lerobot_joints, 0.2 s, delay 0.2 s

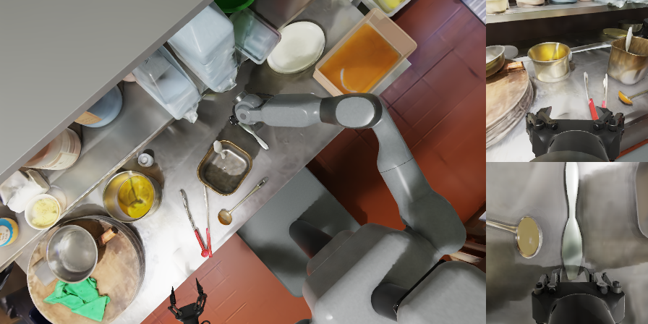R joints 27 73 -98 58 -24 33 -39, 642 -111 12, 21 0 -98, -1 100 0, 46. L joints 97 -68 -89 -115 -6 29 72, 291 454 170, 75 -31 -58, -38 -93 0, 89. Camera 410 66 1319, 5 -5 -100, -67 -74 0
{"right_j1.pos": 26.7, "right_j2.pos": 72.8, "right_j3.pos": -98.1, "right_j4.pos": 58.5, "right_j5.pos": -23.6, "right_j6.pos": 32.6, "right_j7.pos": -38.8, "right_grip.pos": 52, "left_j1.pos": 97.1, "left_j2.pos": -68.0, "left_j3.pos": -89.3, "left_j4.pos": -114.8, "left_j5.pos": -6.2, "left_j6.pos": 28.7, "left_j7.pos": 72.3, "left_grip.pos": 100}

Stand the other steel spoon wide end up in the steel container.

{"right_j1.pos": 26.7, "right_j2.pos": 72.8, "right_j3.pos": -98.1, "right_j4.pos": 58.5, "right_j5.pos": -23.7, "right_j6.pos": 32.4, "right_j7.pos": -38.8, "right_grip.pos": 2, "left_j1.pos": 97.1, "left_j2.pos": -68.0, "left_j3.pos": -89.3, "left_j4.pos": -114.8, "left_j5.pos": -6.2, "left_j6.pos": 28.7, "left_j7.pos": 72.3, "left_grip.pos": 100}
